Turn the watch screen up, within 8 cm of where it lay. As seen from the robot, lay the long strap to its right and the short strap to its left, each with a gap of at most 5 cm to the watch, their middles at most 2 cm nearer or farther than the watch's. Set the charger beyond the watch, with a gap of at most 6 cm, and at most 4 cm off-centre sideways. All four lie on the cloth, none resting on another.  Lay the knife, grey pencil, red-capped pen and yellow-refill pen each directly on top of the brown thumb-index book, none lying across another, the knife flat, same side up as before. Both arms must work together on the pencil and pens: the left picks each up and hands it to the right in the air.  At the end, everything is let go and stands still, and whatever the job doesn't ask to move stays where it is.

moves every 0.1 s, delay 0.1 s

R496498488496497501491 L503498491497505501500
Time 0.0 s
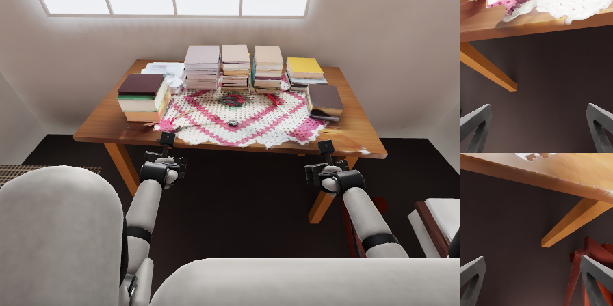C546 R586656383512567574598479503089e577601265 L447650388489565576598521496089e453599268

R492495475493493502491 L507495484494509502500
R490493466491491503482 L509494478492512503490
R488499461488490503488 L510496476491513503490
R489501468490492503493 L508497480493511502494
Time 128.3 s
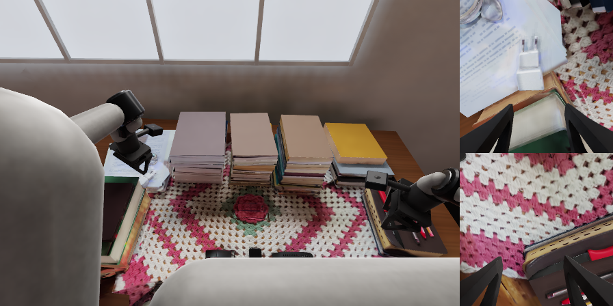C547 R601636322485598509549500587057e618522260 L432639363499600501583501445048e429557288

L496502507500498500500
L497505505
L497504504499499500500
L498501503
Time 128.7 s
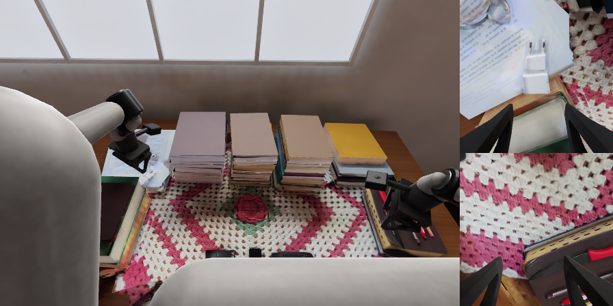C547 R601636322485598509549500587057e618522260 L430641364499600500585501447048e431557290

L500499503
hold
hold
hold
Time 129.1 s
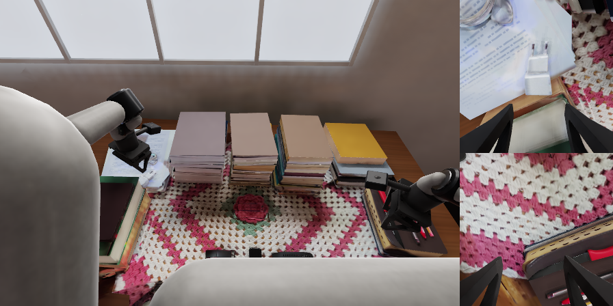C547 R601636322485598509549500587057e618522260 L430640365499600500585501447048e431557291

hold
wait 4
L501513501
L501524502
L503522501
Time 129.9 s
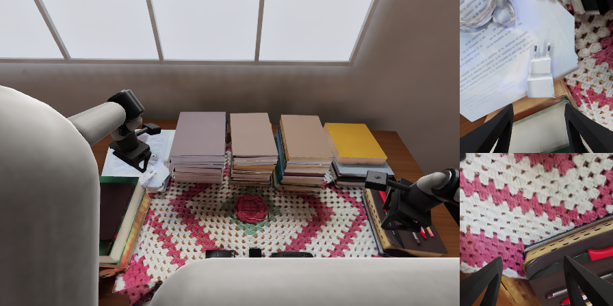C547 R601636322485598509549500587057e618522260 L430644366499600500584501446048e433558291

L502518500
L499514503
L498513503
L499511501
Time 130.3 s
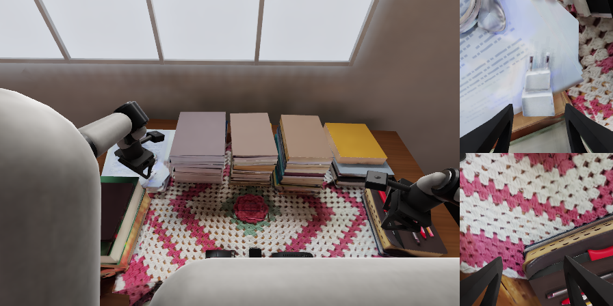C547 R601636322485598509549500587057e618522260 L431651365499600499584500446048e436562293

L500509501
L499506502
L498507502
L498506501
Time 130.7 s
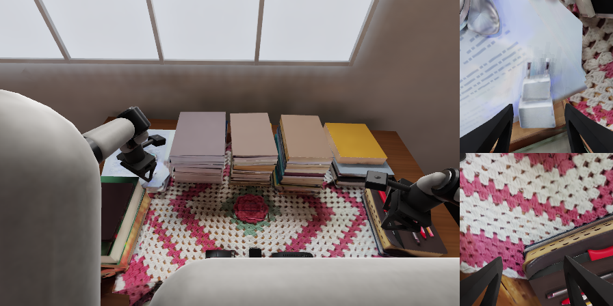C547 R601636322485598509549500587057e618522260 L431654366500600499584500446048e437564293

L498506501
L498507501
L498507500
L498504499500500500460
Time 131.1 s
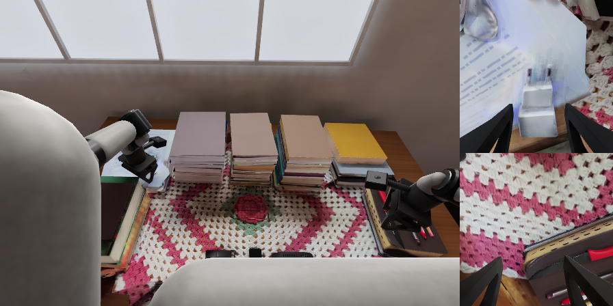C547 R601636322485598509549500587057e618522260 L431656366500600500584500446048e438565294

L497502500500500500460
L497500500501499500465
L497500499500499500467
L498501499500499500467
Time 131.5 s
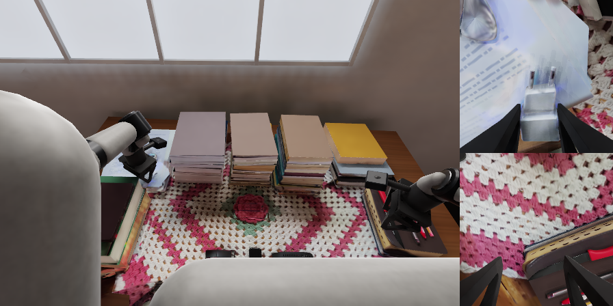C547 R601636322485598509549500587057e618522260 L431657366500600500584500445034e438565294

L498501499500499500467
hold
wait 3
L500484500
L500468500
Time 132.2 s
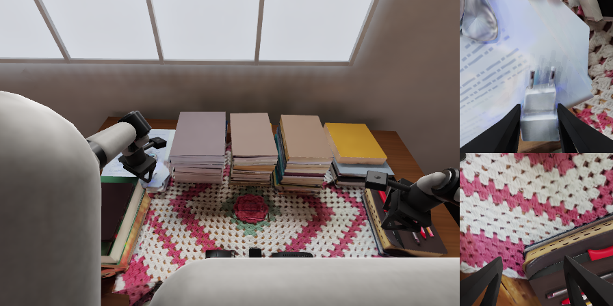C547 R601636322485598509549500587057e618522260 L431656366501600500584499446034e437564293

L509467494500504501490
L520472491501508501490
L528481486500510500490
L530492484500510500490
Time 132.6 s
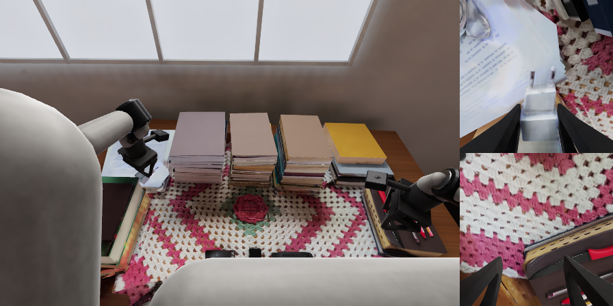C547 R601636322485598509549500587057e618522260 L439645363501600500579500439034e432560289

L529497485500510501490
L532501483499511501490
L523501487499508500490
L522499489500508500490
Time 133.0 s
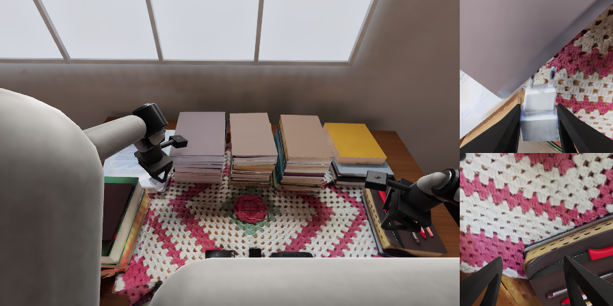C547 R601636322485598509549500587057e618522260 L451645357501600500570499428034e430560287

L524500487501509501490
L535501484500512501490
L525500490500508500490
L524500490500508500490
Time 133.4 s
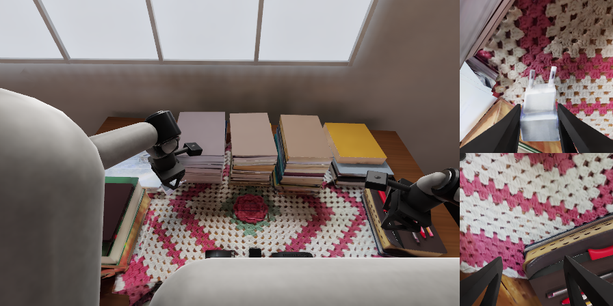C547 R601636322485598509549500587057e618522260 L462646351500600499560499420034e430560287

L528498491501510500490
L535500485501512500490
L525499491501508500490
L525498492501509500490e506494507
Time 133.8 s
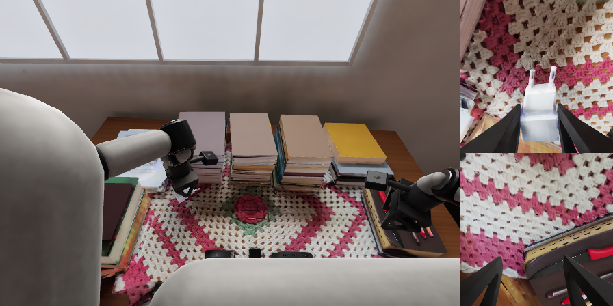C547 R601636322485598509549500587057e618522260 L471647347501600499551499414034e431561287

L528499489501510501490e508493509
L536499486500512500490
L527497493501509500490
L528497492501509500490
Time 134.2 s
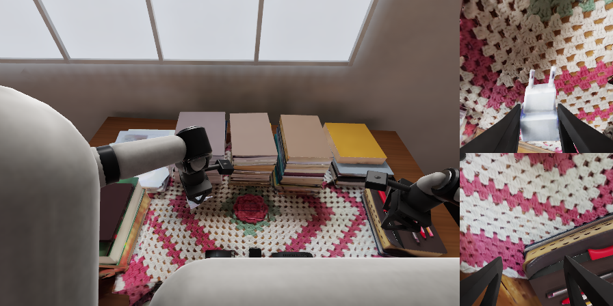C547 R601636322485598509549500587057e618522260 L482648341500600499538499408034e434560290

L530498491501510500490
L536500485501512500490
L528498491501509499490
L526498492501509500490
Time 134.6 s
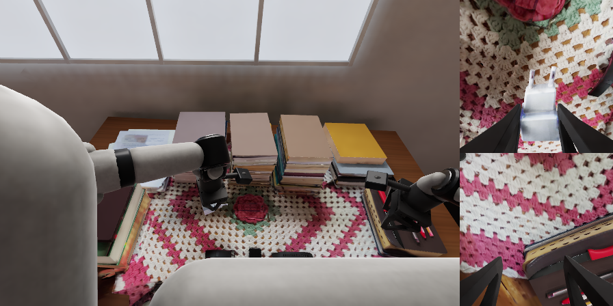C547 R601636322485598509549500587057e618522260 L493648336500600499526499404034e439561293

L528498491501510501490
L537500485500512500490
L527499490501509499490
L524501491501508500490
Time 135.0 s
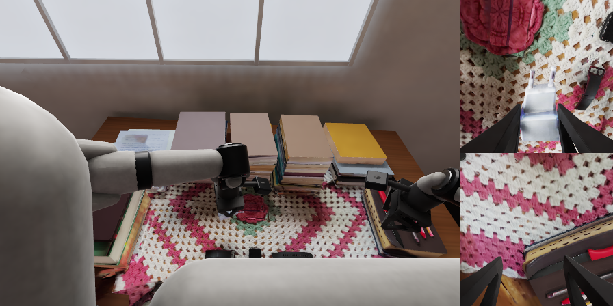C547 R601636322485598509549500587057e618522260 L504649332501600499514499401034e443562295

L526504489501510501490e519498511
L535505485500512500490e524499512
L530512491501509499490
L521518496501506500490
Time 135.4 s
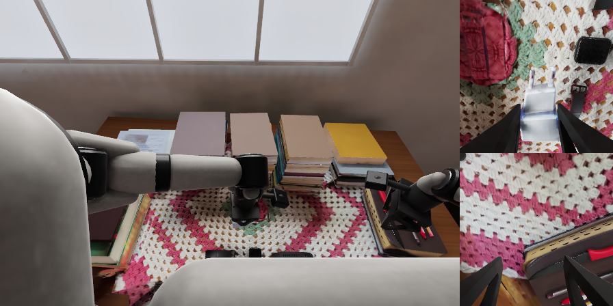C547 R601636322485598509549500587057e618522260 L515653328500600500502500400034e450564298

L513521494500505501490
L508518495500503500490
L505515499
L501514501
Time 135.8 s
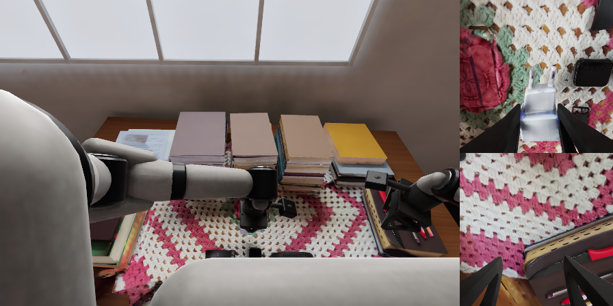C547 R601636322485598509549500587057e618522260 L517659326500600499499499400034e454568298

L501511501
L502508502
L502507502
L501507501
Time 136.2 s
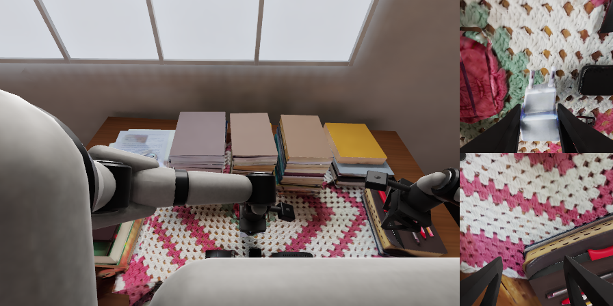C547 R601636322485598509549500587057e618522260 L517663326500600499499499400034e455570298

L501507501
L501507501
L501505501
L502502501
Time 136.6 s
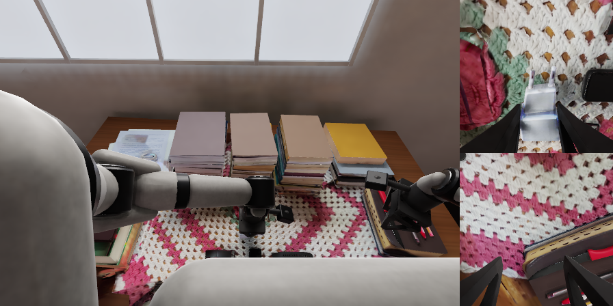C547 R601636322485598509549500587057e618522260 L517666326500600499500499400034e455571297

L502500501
L502499502
hold
hold
hold
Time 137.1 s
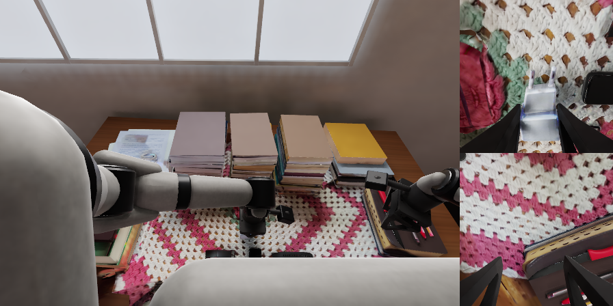C547 R601636322485598509549500587057e618522260 L517666326500600500499500400034e456572297

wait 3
L500503500
L501507500
L501505500500501500518
L502503498499501500518
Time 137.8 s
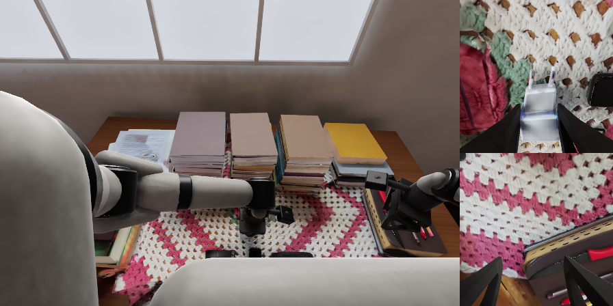C547 R601636322485598509549500587057e618522260 L517668327500600501498501400034e456572297

L502500498499500500517
hold
hold
hold
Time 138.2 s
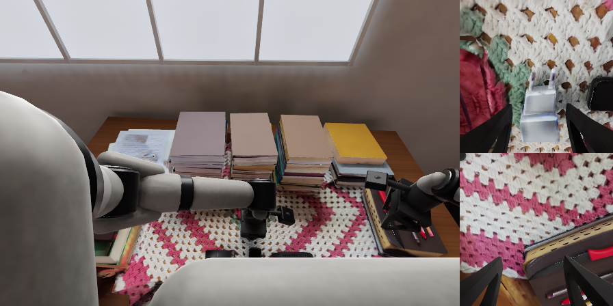C547 R601636322485598509549500587057e618522260 L518668327500600501498501400050e456571298

hold
L500484499
L500468499
L491454500501499497500
L478451501501497494500
L457459501501494490500
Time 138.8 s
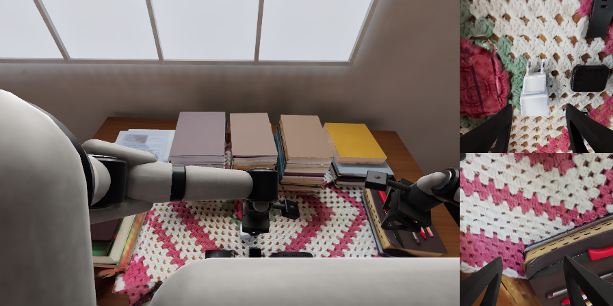C547 R601636322485598509549500587057e618522260 L515650325508600500498500400050e444563294

L446467502502492486500
L446479499501492487500
L451486497501493490500
L461487496501495490500
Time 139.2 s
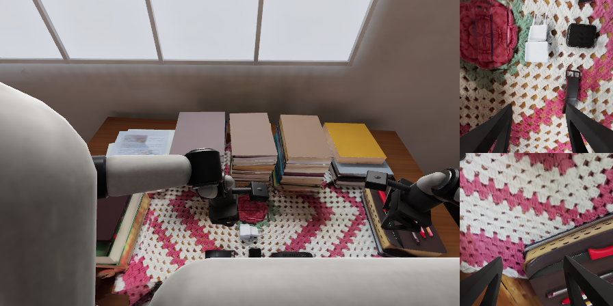C547 R601636322485598509549500587057e618522260 L498641324525597503507501400050e426552282

L475490498501496493500
L472490500501495493500
L474487498501496490500
L467487498501495492500
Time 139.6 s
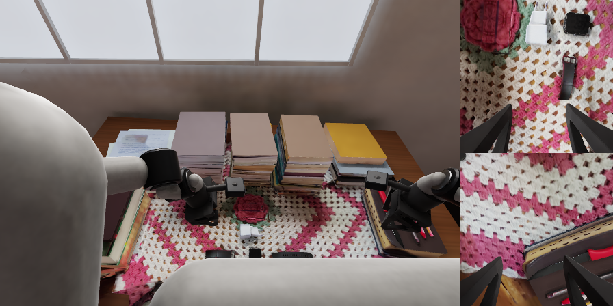C547 R601636322485598509549500587057e618522260 L488637323537593506512502401050e418543272

L469491499500495494500
L480491498500497494500
L485492499501498495500
L487494498500498496500
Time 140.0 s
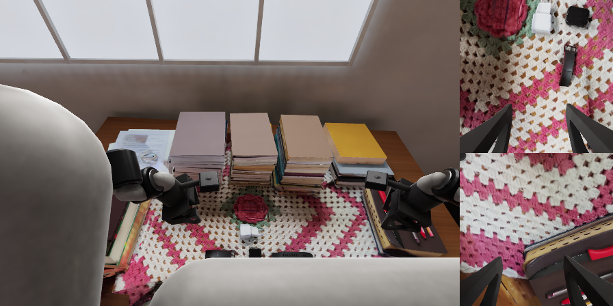C547 R601636322485598509549500587057e618522260 L481634323543590508515502401050e415537265

L488496499500498497500
L491496500500499497500
L492496500
L490497500500498498500
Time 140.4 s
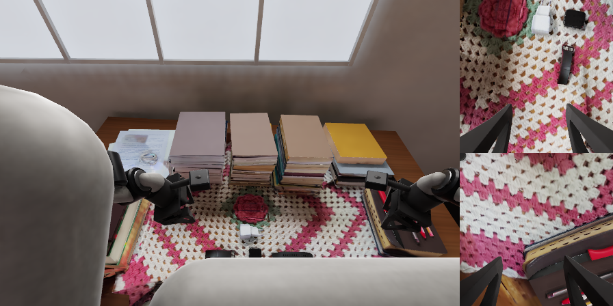C547 R601636322485598509549500587057e618522260 L479632322547588509516501401050e414534262

L490497501500498498500
L491497501
L494498502
L497499501
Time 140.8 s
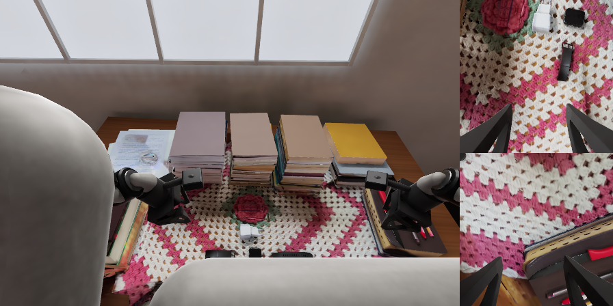C547 R601636322485598509549500587057e618522260 L476631322548587509517501402050e414532260

L498499502
L498499502
L498499502
hold
